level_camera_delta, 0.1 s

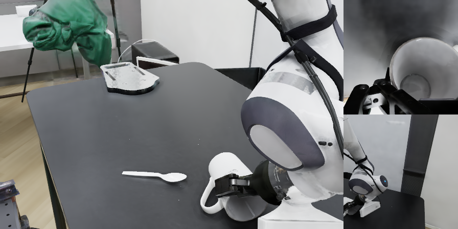R 131 444 520, -29 73 62, -96 -21 -19, 83. Camera 480, 0 46 89, 100 0 0

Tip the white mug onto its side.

R513497511506502501459
